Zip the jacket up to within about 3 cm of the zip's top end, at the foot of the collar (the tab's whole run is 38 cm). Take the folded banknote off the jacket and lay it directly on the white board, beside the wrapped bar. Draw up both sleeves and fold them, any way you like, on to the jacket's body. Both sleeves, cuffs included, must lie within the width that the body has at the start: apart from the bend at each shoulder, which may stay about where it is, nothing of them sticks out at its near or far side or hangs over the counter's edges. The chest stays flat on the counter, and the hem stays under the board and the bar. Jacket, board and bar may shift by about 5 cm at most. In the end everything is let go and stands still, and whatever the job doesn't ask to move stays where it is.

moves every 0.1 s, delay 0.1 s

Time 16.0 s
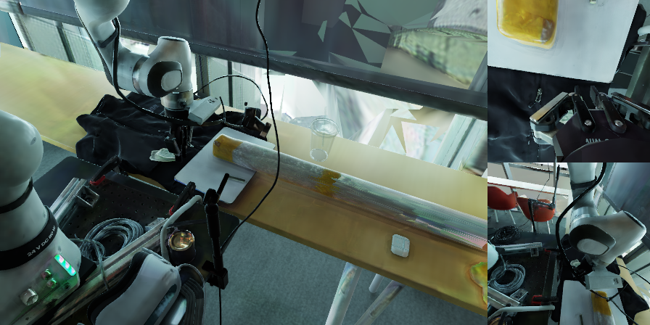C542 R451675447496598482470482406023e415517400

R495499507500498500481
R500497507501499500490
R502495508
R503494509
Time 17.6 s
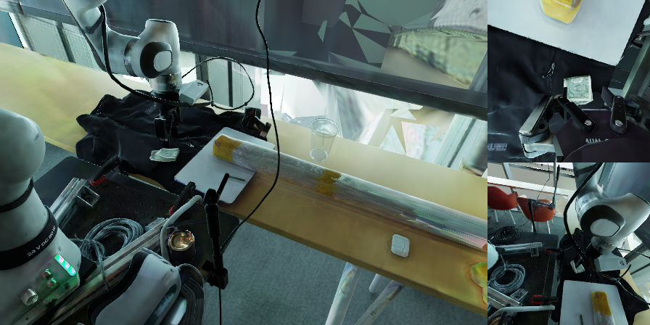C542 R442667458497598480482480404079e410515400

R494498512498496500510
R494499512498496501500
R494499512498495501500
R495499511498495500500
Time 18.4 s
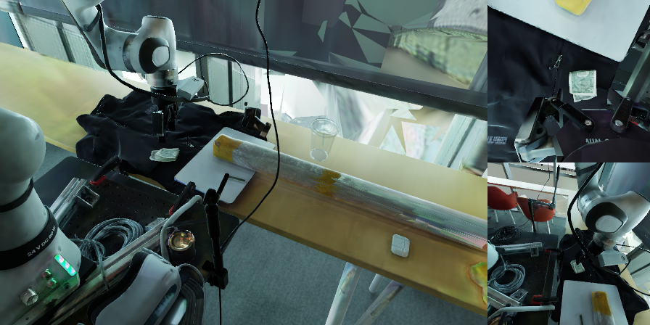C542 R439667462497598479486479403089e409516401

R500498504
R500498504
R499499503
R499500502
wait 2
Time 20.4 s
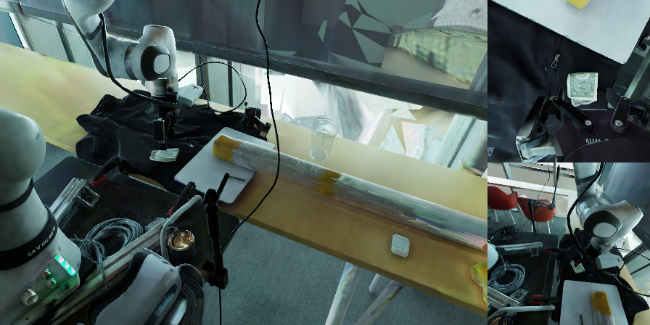C542 R439674459497597476490475404084e410520405

R501517497
R501513498
R501512498502499500494
R501511499502499500494
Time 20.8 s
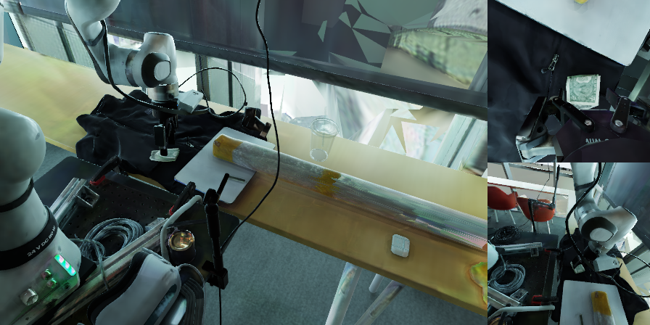C542 R439677458498597475491475404083e410522406

R501511499502499500495
R500512499
R500512499
R500510499
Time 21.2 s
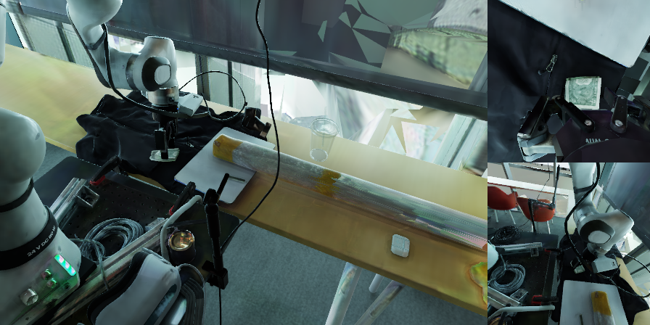C542 R439680457498597474492474404077e411523408

R500508500
R500505501503500500500
R500503502503500500500
R500502502503500500500
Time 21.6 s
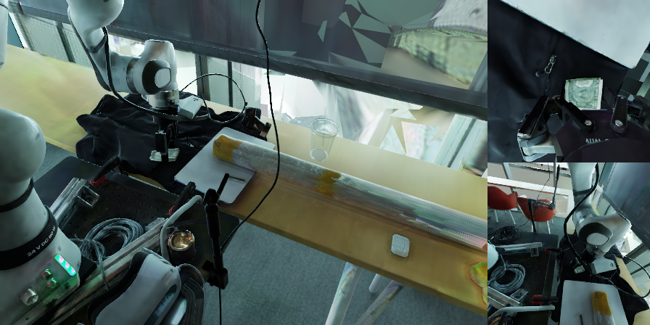C542 R439681457498597474492474404077e411524408

R500502502
R499502500
R498502499
R498501499
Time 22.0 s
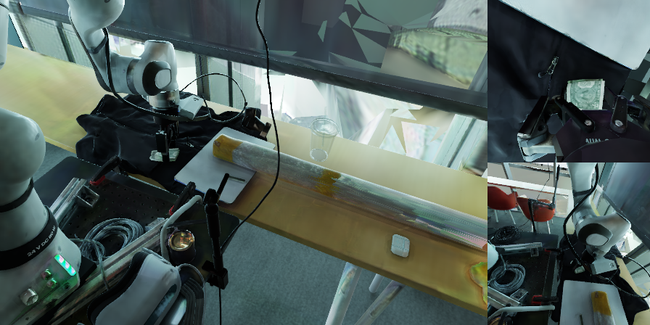C542 R439682457499597477492477403077e411524408

hold
hold
hold
R499499500500500501460
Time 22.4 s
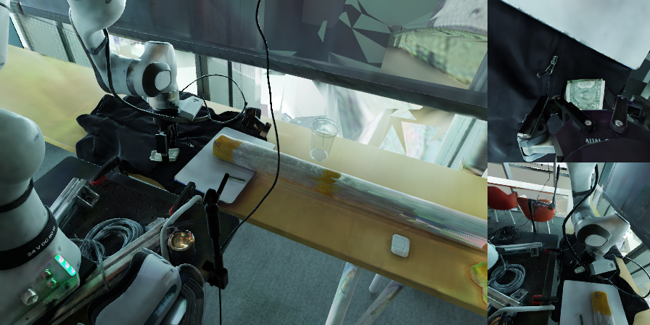C542 R439682457498597477492477403077e412524408

R499499500500500501460
R499499499500500501460
R499500497499500500460
R499500497499500500460
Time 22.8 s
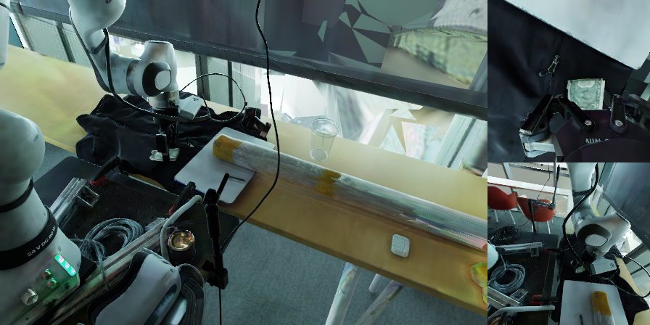C542 R439682458498598478492478403068e412524408

R499500497499500500460
R499500497
R499500497
R499500497
R499500497
R499500497
R499500497
R499500497
R499500497
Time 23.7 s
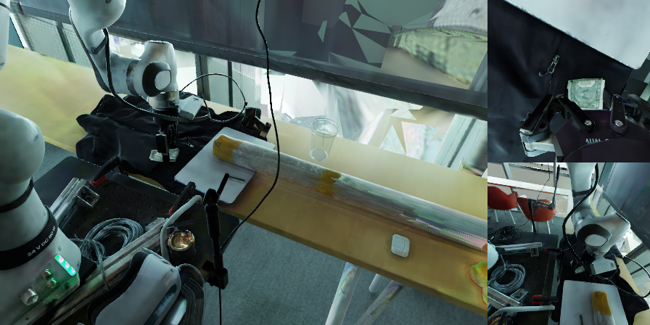C542 R439682458498597478492478403067e412524408

hold
hold
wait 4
R501494500
R501487500
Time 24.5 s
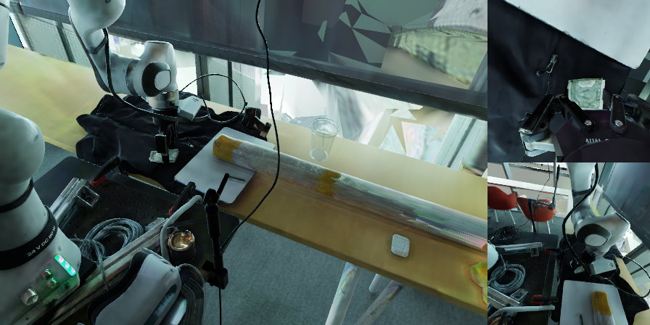C542 R439682457498597477492477403066e412523407

R500474501
R501461503
R512459499503505499490
R523461493506510498490
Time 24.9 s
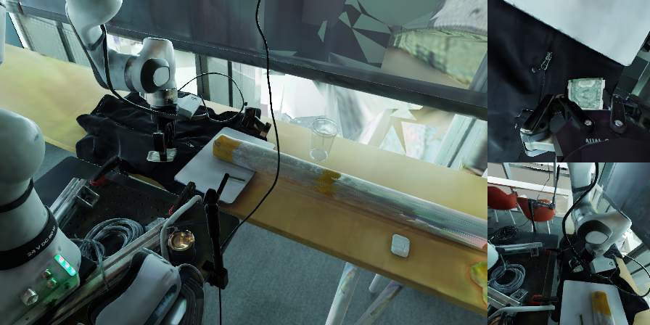C542 R438677455497597475492475404066e412521405

R534471485508516497490
R540481479509520497490
R535488484510518497490
R536492485511519497490
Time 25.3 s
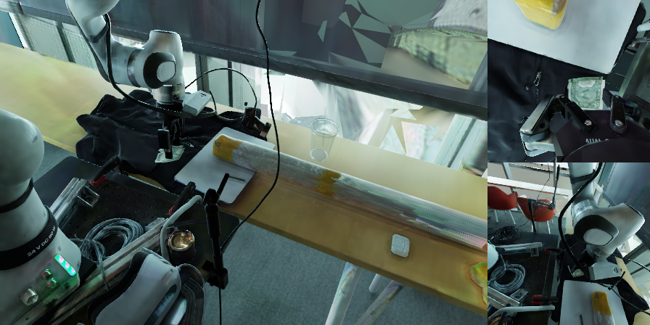C542 R447672447496598479478478405066e413516399

R536493486512520497490
R533492490511518497490
R537494489510518496490
R538495490510516496490
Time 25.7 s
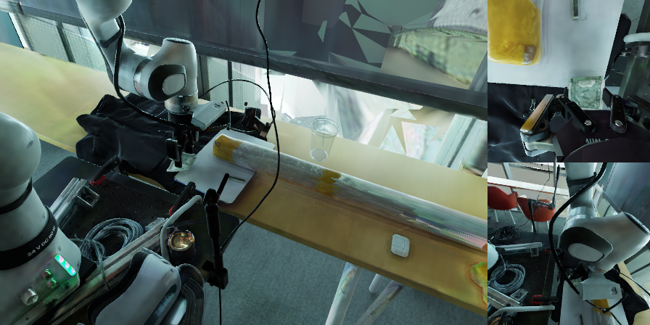C542 R456673440495599485463484409066e418514396

R531495495509513497490
R529499498507509497490
R527502501506505498490
R525505504506502498490
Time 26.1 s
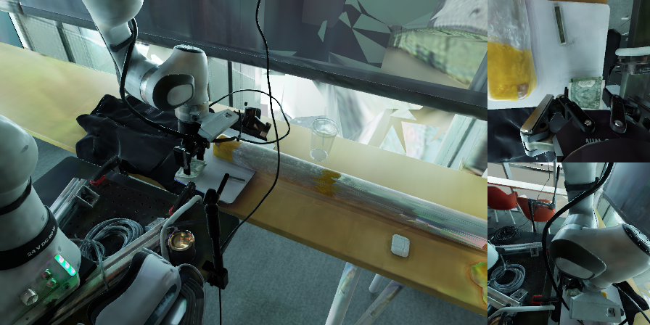C542 R462674435495599488454487412066e421514394

R522505507505501498490
R520507509505501498490
R519507511505501498490
R519507512505501498490
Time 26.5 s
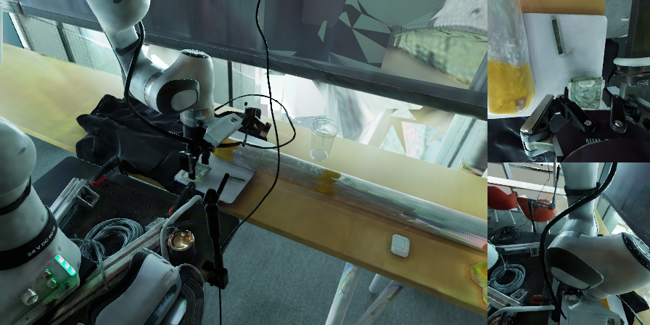C542 R466676432495599489453488413066e423515394

R520507513505501498490
R520506514505501498490
R521506514505501498490
R520506514505501498490
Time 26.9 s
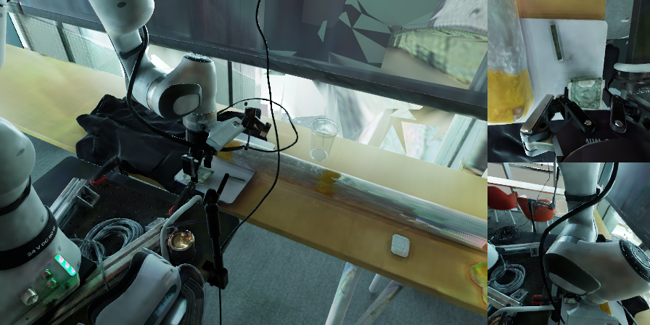C542 R468677430495599489453488413066e425516395

R519505515505501499490
R516503516505501499490
R515502518505501498490
R513501518505501498490
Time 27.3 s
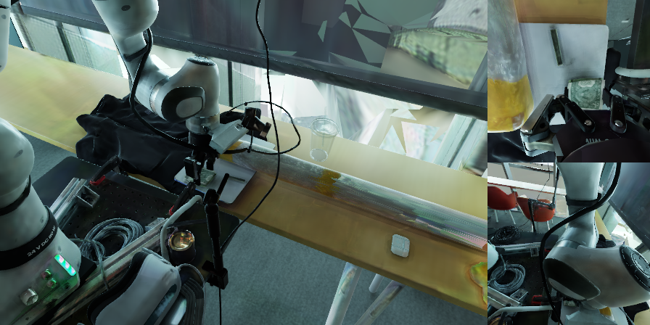C542 R469679430495599489453488413066e426517395

R513500518505501498490
R513500517505501498490
R511500514504501499490
R508501509503500499490
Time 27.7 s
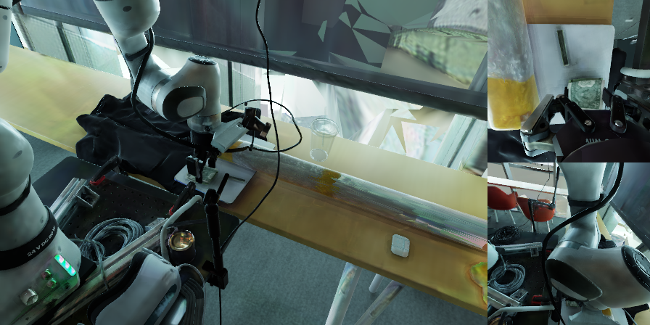C542 R471678433496600492452491413066e427518395

R505501504
R501501501
hold
hold
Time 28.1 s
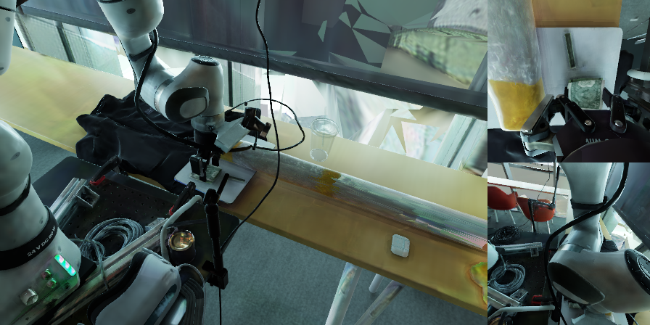C542 R473679434497600493452493412066e428518395

hold
hold
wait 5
R499499499500500500514
R499499499500500500510
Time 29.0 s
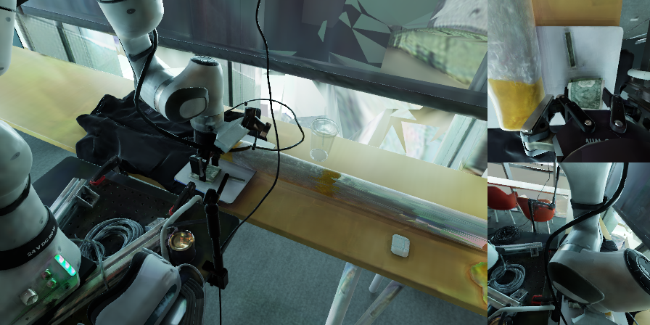C542 R472679434497600493452493412066e428519395

R499499499500500500510
R499499499500500500505
hold
hold
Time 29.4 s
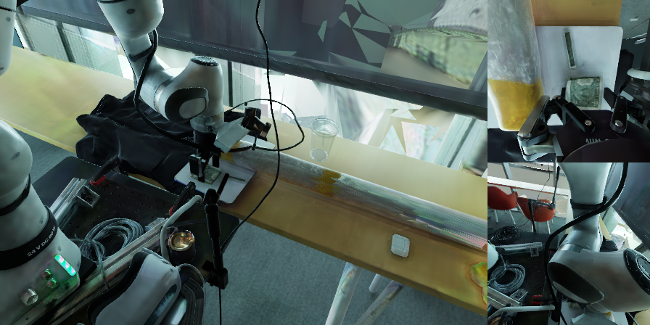C542 R472679434497600493452493412076e427518395

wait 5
R494478503
R489458507
R482456513500509500495
R476462517500517500495
R473475518499523499491
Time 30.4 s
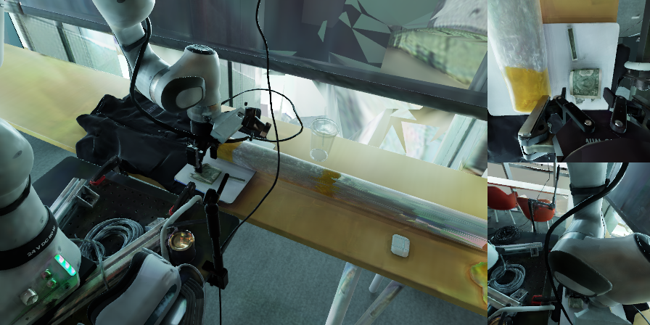C542 R469669439497600496448495415071e423514392

R473487519499527499495
R474494520499528499491
R476496521499529499495
R479497522499529499490
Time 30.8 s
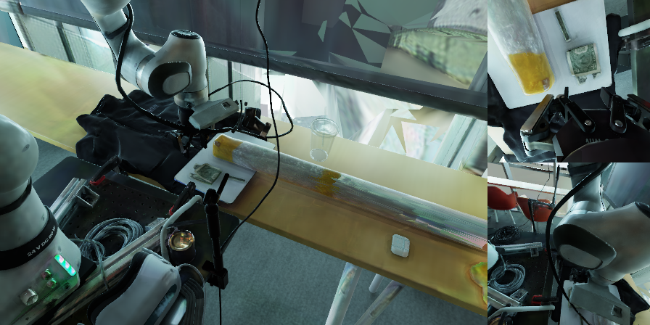C542 R460666446497600498428497431062e417511391

R482496523500529498494
R486497525500529498490
R489497526500529498495
R492499527500529498492
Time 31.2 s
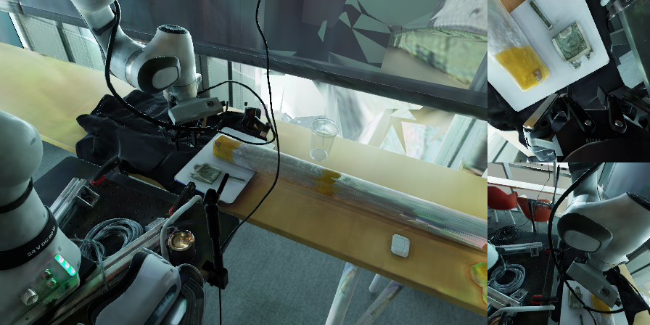C542 R454665452498600500412498453051e412510393

R494501527500529498500
R496505527499529498494
R498508526498529499500
R501511526498529499495
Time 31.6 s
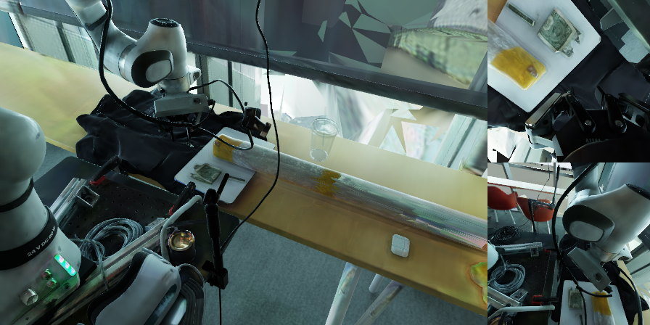C542 R450663459499600502402500479044e409511395

R503513525497529499500
R505515525497529500494
R506515525497529500500
R506514519497521500500
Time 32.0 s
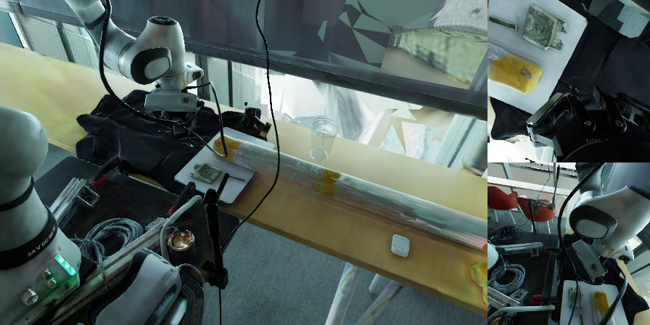C542 R449664466499600503400499507037e407514399

R506513517496519500500
R506513516496519500500
R506512516496518500500
R505511513497513500500
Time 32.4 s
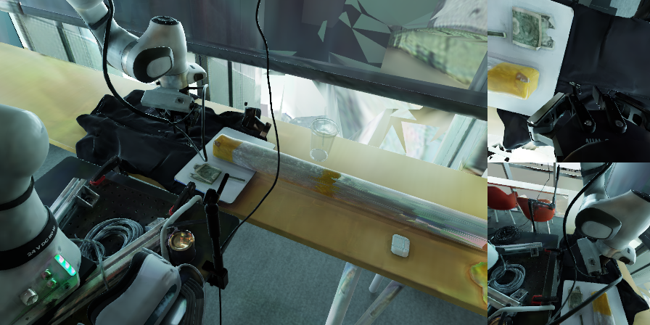C542 R450666470499600503403499525037e406516402

R505511512497512500494
R505511511497513500494
R505511512497514500500
R504511513496514500500
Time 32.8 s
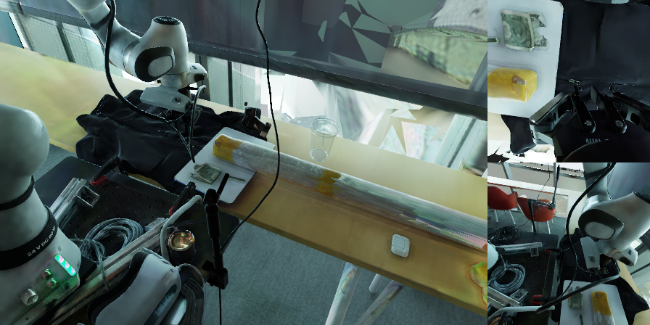C542 R450666472499600503407498536031e405518404

R504511511496511499500
R504510508496508499500
R504509506497505499500
R504509504497503500500
